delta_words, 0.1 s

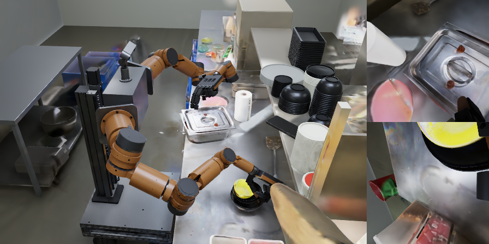R 379 1228 1105, -41 84 -36, -81 -17 56, 0, tips -101 -88 133, -85 -95 131, -43 -76 100, -37 -90 42, -19 -109 34. L 140 1088 1829, 7 100 2, 3 1 -100, 151, tips -94 47 167, -184 208 115, -159 232 112, -37 90 43, -19 109 34. Base. Camera 1324, 0 56 83, 100 0 0

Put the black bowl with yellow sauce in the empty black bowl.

R left 2 down 10 away 1 tipaway 0t500500500m500500500r500500500l500500500 L right 0 tipaway 0t500499500i501499501m500500500l500500500 B500500500
